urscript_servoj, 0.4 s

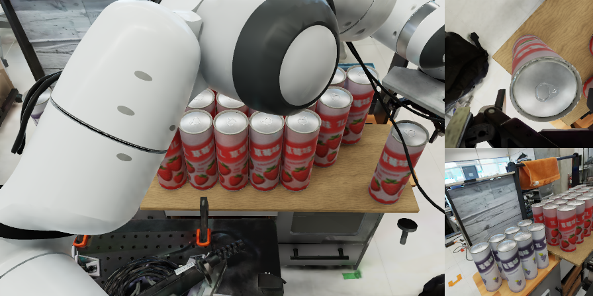R joints -38 48 -16 -76 15 122 -13, 484 -562 281, 0 1 -100, 69 72 1, 88. Camera -131 -209 908, 66 6 -75, 5 -100 -4
servoj([-0.6604, 0.8314, -0.2822, -1.3183, 0.2548, 2.1300, -0.2219])
rq_move(1)

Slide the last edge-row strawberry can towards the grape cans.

servoj([-0.6607, 0.8388, -0.2814, -1.3187, 0.2544, 2.1396, -0.2196])
rq_move(0)
